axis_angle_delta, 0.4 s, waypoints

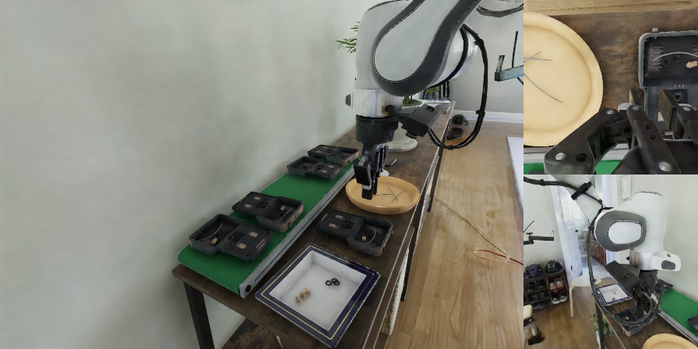R 518 -100 86, -1 2 -100, 6 100 2, 24. Camera 380 463 390, 55 -73 -42, -82 -57 -7

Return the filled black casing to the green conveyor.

position: -1.4 0.3 -5.1; rotation: -0.27 -0.20 0.94 3.7; gripper: 2.4
